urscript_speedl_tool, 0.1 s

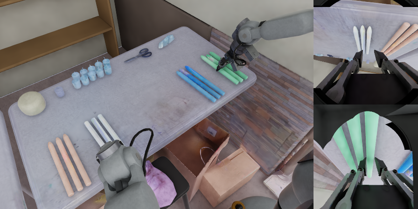R 331 818 875, -20 94 27, -80 0 -60, 28. L -182 716 356, -33 78 53, -76 12 -64, 36. Camera 834, -1 79 61, 100 1 0

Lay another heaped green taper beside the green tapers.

speedl(in_tool([-0.007, 0.001, -0.011, 0.00, 0.00, 0.00]), a=5) # right
rq_move(161) # right
speedl(in_tool([0.000, 0.000, 0.000, 0.00, 0.00, 0.00]), a=5) # left
rq_move(161) # left
